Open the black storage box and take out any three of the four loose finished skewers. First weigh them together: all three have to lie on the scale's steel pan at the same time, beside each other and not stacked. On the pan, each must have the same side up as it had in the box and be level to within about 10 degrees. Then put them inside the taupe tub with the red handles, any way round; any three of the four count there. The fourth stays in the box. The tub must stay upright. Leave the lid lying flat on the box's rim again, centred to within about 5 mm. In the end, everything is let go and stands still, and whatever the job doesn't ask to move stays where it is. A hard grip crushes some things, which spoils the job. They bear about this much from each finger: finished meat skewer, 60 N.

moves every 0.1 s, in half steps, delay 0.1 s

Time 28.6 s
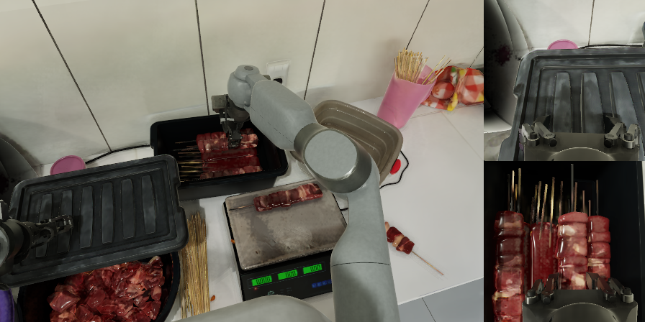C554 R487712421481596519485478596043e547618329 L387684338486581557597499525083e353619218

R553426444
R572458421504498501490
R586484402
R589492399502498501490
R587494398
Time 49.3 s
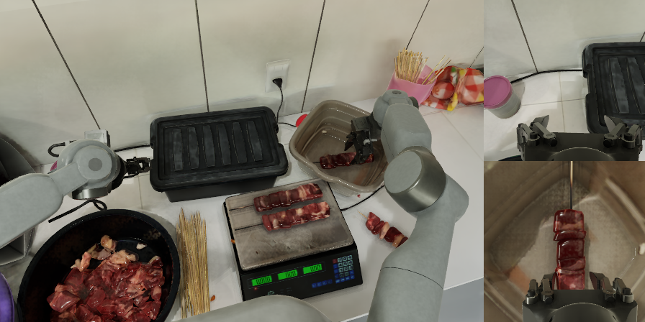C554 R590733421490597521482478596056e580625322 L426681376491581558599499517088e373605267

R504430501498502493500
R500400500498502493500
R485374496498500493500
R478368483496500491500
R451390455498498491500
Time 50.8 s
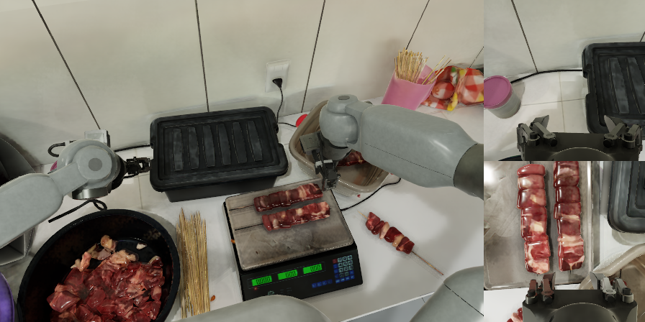C554 R551701373505599514480487597056e592584296 L426681376491581558599499517088e373605267

R428540411
R450534436496496499500
R467526455e474484509
R487514482e478482504
R502506492
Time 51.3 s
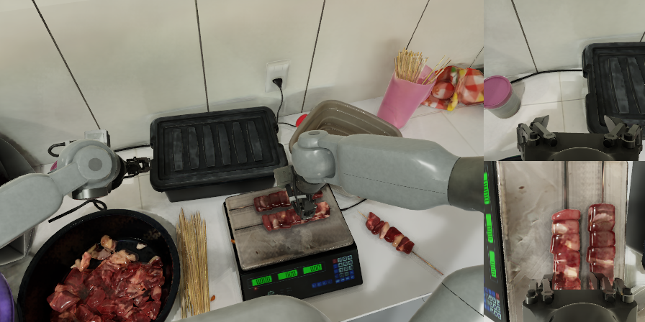C554 R538708357504599513478488597056e591583296 L426681376491581558599499517088e373605267

hold
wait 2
R501506498
R501512496500502500500
R502524494
R502532494e471486513
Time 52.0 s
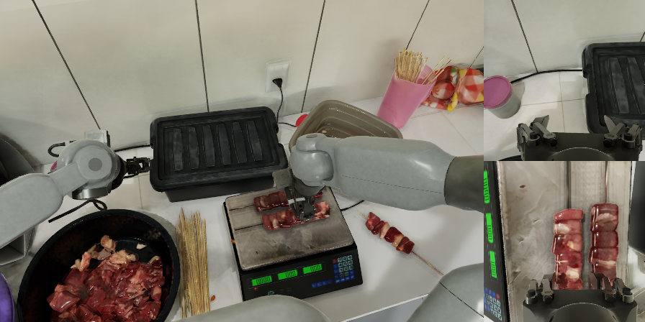C554 R538710357504599514478488597056e590582297 L426681376491581558599499517088e373605267

R502532494e463480512
R507526496
R504516495
R502508494
R501504496500500500472e492494500
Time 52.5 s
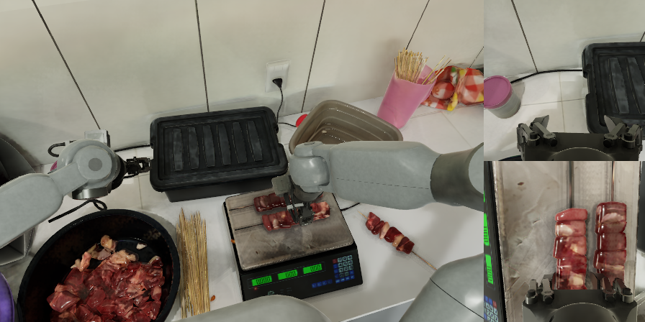C554 R538715357504599513479488597056e585581299 L426681376491581558599499517088e373605267

R501504496500500500471e492494500
R502502499501500498480
R502500499500500500486
R502500499500500500486
R500502500500500500486
R500502500
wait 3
R500484500
R500468500
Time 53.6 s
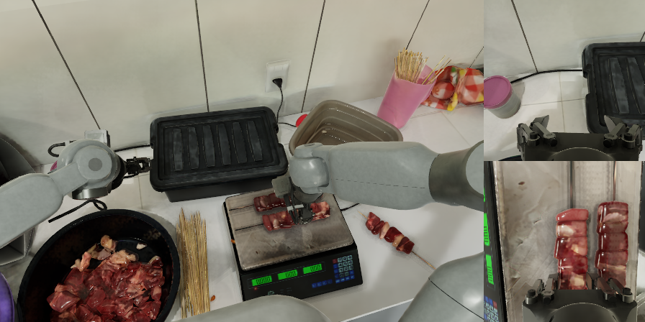C554 R538715356505599513479488597043e584579298 L426681376491581558599499517088e373605267

R503432511
R509404521e485446450
R535414560e490460462
R560438588506502502490
R580468606505504504490
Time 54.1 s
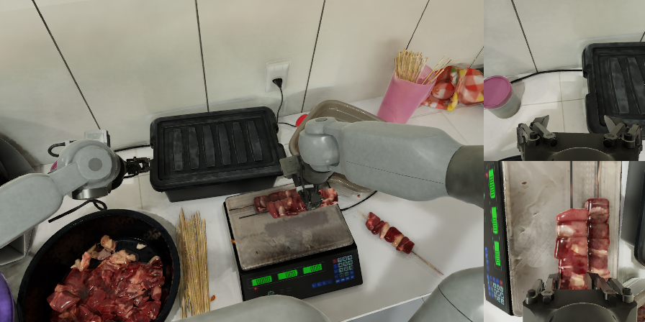C554 R543700361504599512478489597043e583573292 L426681376491581558599499517088e373605267

R587486612505504504490
R593498612
R594500610501504502490
R593498612503504503490e514558546
R593498612503504503490e511566549
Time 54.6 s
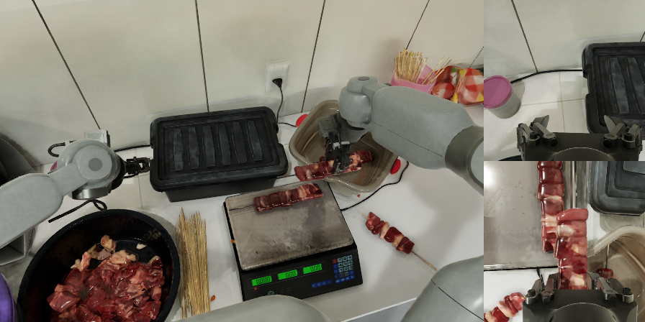C554 R564697388501599514479486597043e585581299 L426681376491581558599499517088e373605267

R587500610503504505490
R591504611503504503490
R583530603505504504490
R577556595505504504490
R553596561504502507490
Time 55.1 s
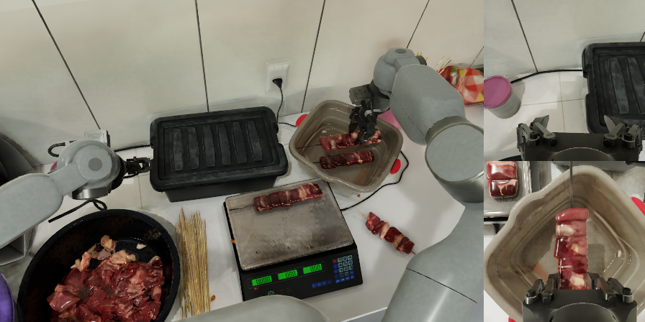C554 R585700415497598517481482597043e583599313 L426681376491581558599499517088e373605267

R535622537506500508490
R516614509502500509490
R511590499500502506490
R504558501
R502540501
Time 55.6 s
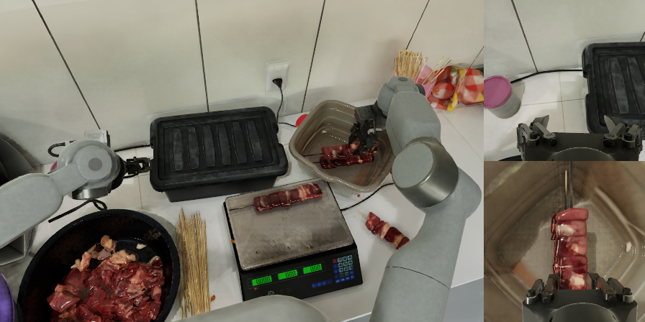C554 R590724421491598520482479596043e580619321 L426681376491581558599499517088e373605267

R501518502
R499502504
R496494505
R496494505
R496494505
R496494505
R498496506
R499496504
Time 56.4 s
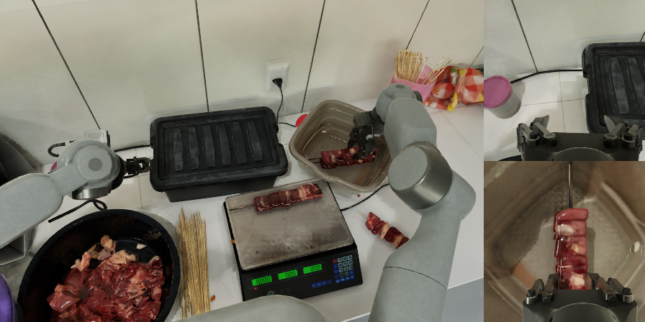C554 R591728421491597520482478596043e580622322 L426681376491581558599499517088e373605267

hold
hold
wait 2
R500500500501500498515
R500500500501500498515
R500500500500500500512
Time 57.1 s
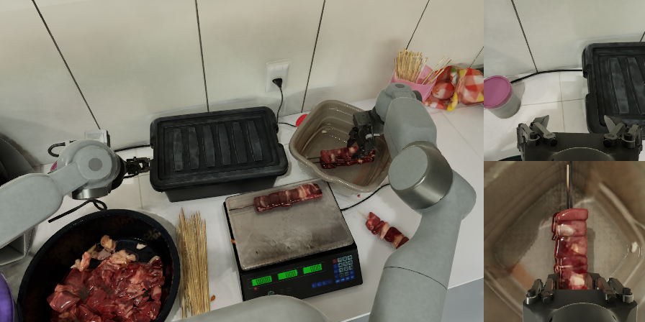C554 R590727421491597521482478596049e580622322 L426681376491581558599499517088e373605267

hold
R501504498
R499504498
hold
R501486498
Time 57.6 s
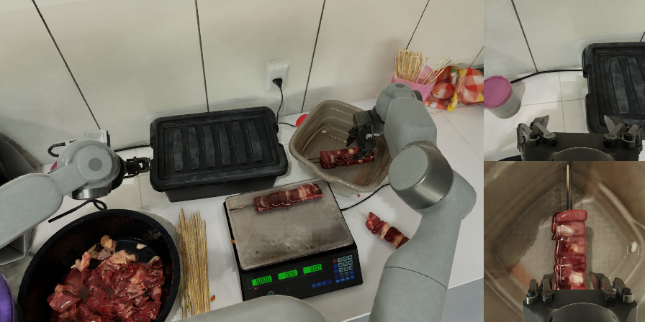C554 R591727421491597521482478596057e580621321 L426681376491581558599499517088e373605267

R502468499499500498500
R502426501498500493500
R498394499496502491500
R470378487498500491500
R451382469499500489500
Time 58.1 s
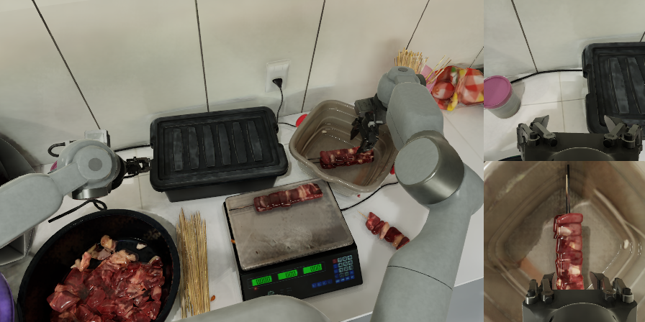C554 R590713419496598518482482597057e580612319 L426681376491581558599499517088e373605267

R417416441498496493500
R399448425497494495500
R390480411497494497500e525436447
R390492411499494498500e523452455
R385500409498492501500
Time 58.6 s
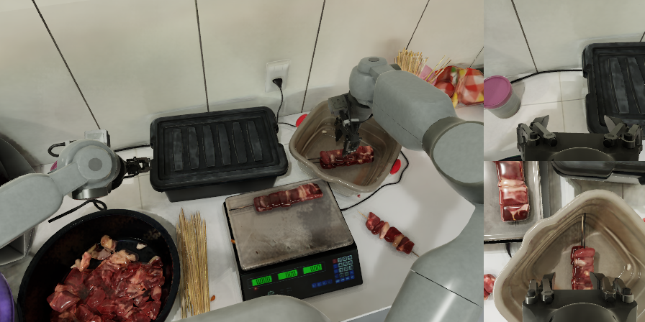C554 R570700403503599515480485597057e582591309 L426681376491581558599499517088e373605267

R388500410497494497500
R388506412497494497500
R388514412499492498500e493482490
R403528418e496496499
R409540426
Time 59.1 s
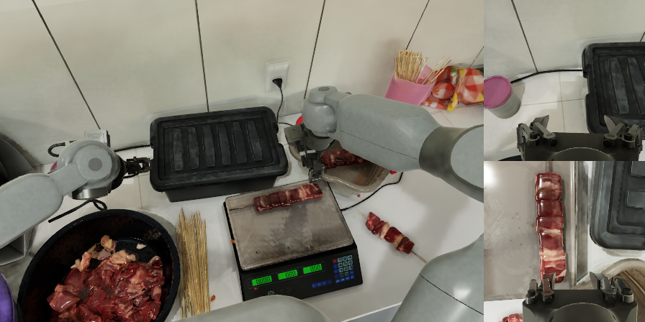C554 R543703381505599514477487597057e582583303 L426681376491581558599499517088e373605267

R437536445
R459526461
R484512485
R493504494e489494501
Re490492499
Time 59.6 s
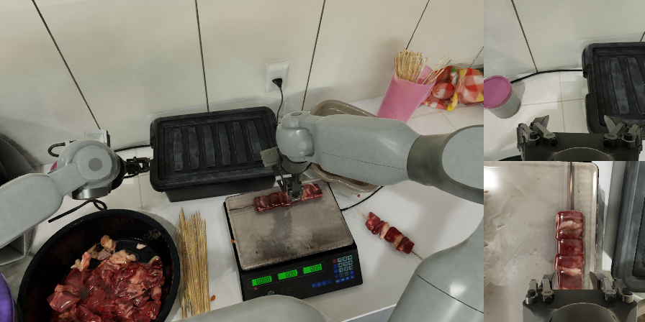C554 R531709371504599514476488596057e580584305 L426681376491581558599499517088e373605267

hold
hold
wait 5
R500506500
R501512498
R501524496
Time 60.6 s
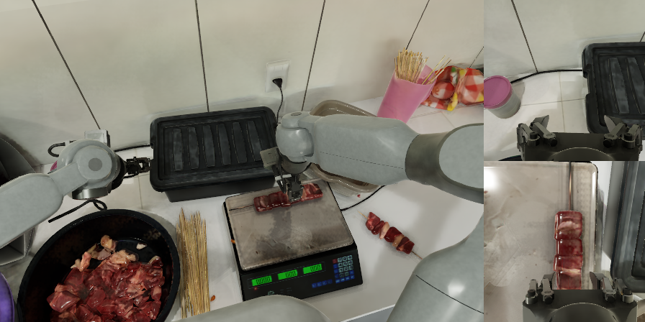C554 R531709372504599514476487596057e579583305 L426681376491581558599499517088e373605267

R501532496e482502513
R503532497e478500512
R505528497
R502516499
R501508498
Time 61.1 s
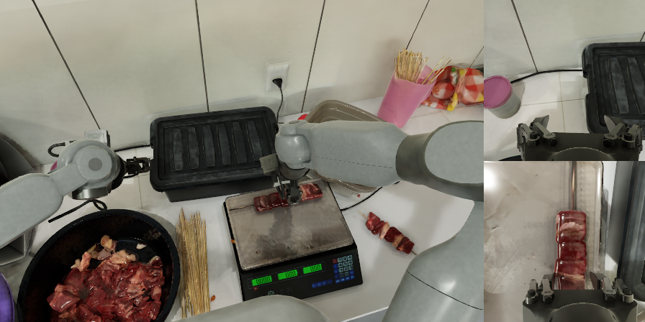C554 R531715371504599514476487596057e576583307 L426681376491581558599499517088e373605267

R500502500498502499471
R502502501498502499471
R502502501500500500480
R502502501500500500486
R500502500500500500486
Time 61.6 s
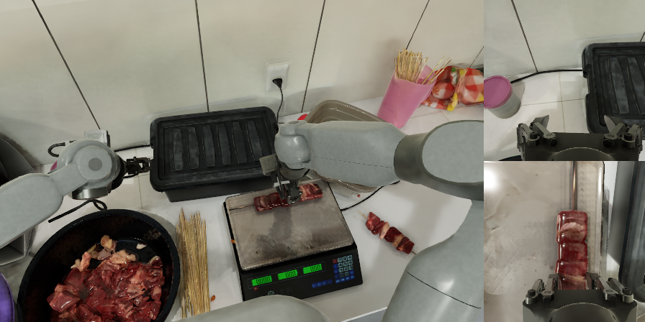C554 R531716371504599513476488596043e576583307 L426681376491581558599499517088e373605267

R500500500500500500486
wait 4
R502484501
R500468500
R507430510
R515404519
R545414554
R572440575505502504490e522494481
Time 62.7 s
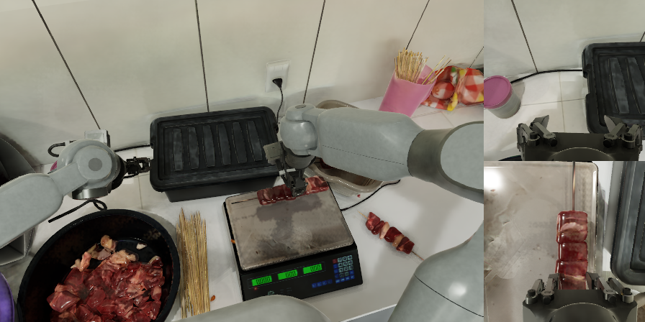C554 R534703373504599512475489596043e578580303 L426681376491581558599499517088e373605267

R600472589505506504490
R609486593505506504490
R613496592503506503490
R615498593503506505490
R614500595503506503490e517560534
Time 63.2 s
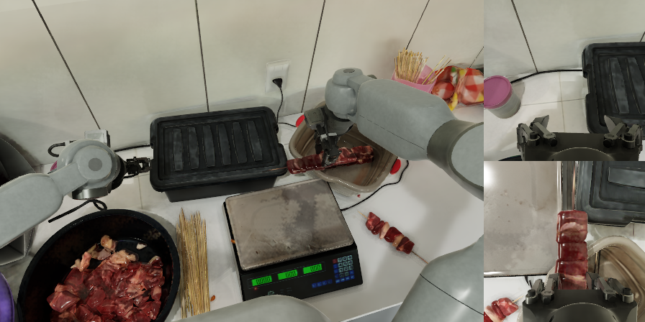C554 R558697394501599515477486596043e583585304 L426681376491581558599499517088e373605267

R614500595503506503490e509568540
R605512592503506505490
R607524591503508505490
R584566570504504507490
R563598555507502510490
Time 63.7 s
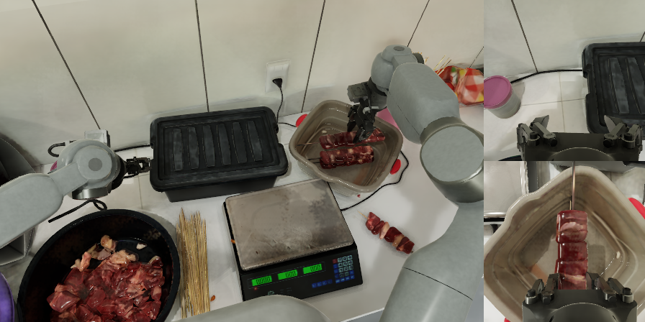C554 R584700416497599517480483596043e583602315 L426681376491581558599499517088e373605267

R533604524506502510490
R521590508504502507490
R502560501
R499542502
R497518503
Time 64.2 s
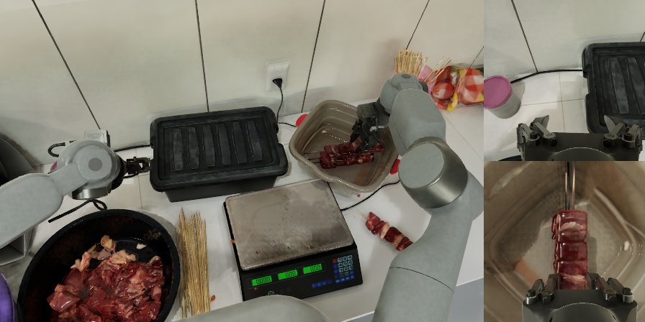C554 R591721421491598520482479596043e582618320 L426681376491581558599499517088e373605267

R495504505
R494496507
R495496505
R495494505
R495494505
R495494505
R497496503
